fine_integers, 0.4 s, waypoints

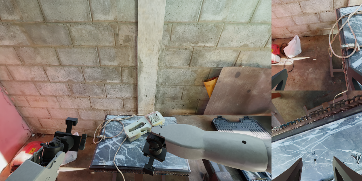R 510 -27 50, 14 -5 -99, 39 92 1, 46. L 560 366 139, 76 8 -64, -3 -99 -17, 89. Base. Camera 154 60 708, 82 1 -58, 1 -100 -1
51035,-2722,5021,6010,29320,-326,4599,55962,36560,13937,-27216,1499,-12585,8929,0,0,0

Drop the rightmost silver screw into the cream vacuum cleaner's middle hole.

51254,-2970,4641,5867,29310,-299,4622,55947,36570,13941,-27218,1517,-12551,8925,-7,3,-3
